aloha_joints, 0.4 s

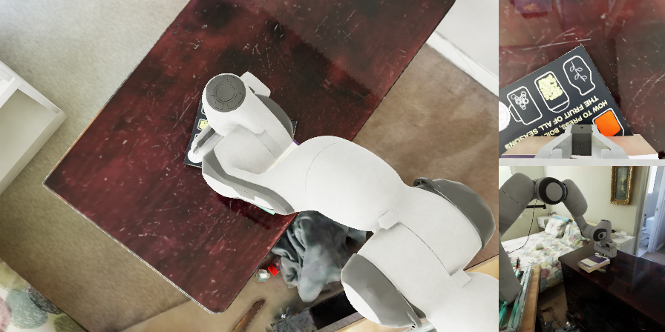R joints 12 47 5 -99 -7 146 44, 627 197 45, 0 -1 -100, 38 -92 0, 0. Camera 375 269 1340, 12 -5 -99, -41 -91 0
[0.217, 0.820, 0.092, -1.731, -0.126, 2.541, 0.776, 0.00]

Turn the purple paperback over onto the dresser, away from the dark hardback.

[0.208, 0.771, 0.098, -1.770, -0.121, 2.535, 0.771, 0.00]
